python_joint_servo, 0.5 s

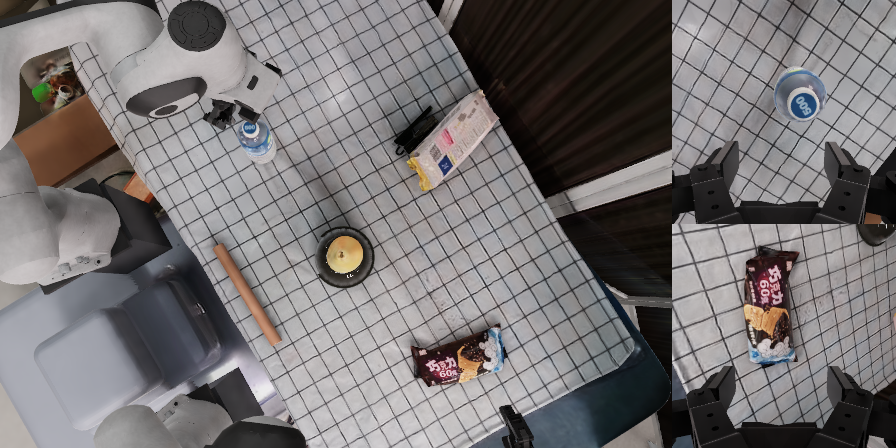R joints -1 24 -38 -107 47 105 93, 535 -492 207, 17 51 -84, 26 80 53, 65. L joints -6 -23 5 -147 2 124 10, 408 240 268, 1 0 -100, -85 -53 -1, 60. Camera 394 -125 1347, 5 8 -100, 87 -50 0
right.servo_j([-0.021, 0.411, -0.672, -1.873, 0.813, 1.840, 1.615])
right.gripper.move(0.065)
left.servo_j([-0.108, -0.400, 0.085, -2.559, 0.041, 2.167, 0.169])
left.gripper.move(0.060)

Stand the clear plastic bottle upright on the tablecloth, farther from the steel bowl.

left.servo_j([-0.078, -0.412, 0.127, -2.509, 0.063, 2.103, 0.230])
